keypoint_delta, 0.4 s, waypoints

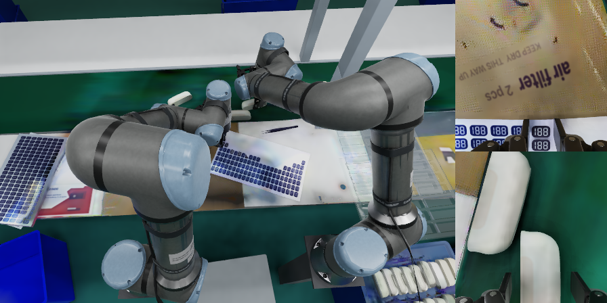R 99 930 738, -15 99 -5, -28 0 96, 63. L -34 933 540, 0 100 0, 33 0 94, 28. Camera 949, -1 88 47, 100 1 0

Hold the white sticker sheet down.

R500509500499499502502500494 L500503501501501504498501495
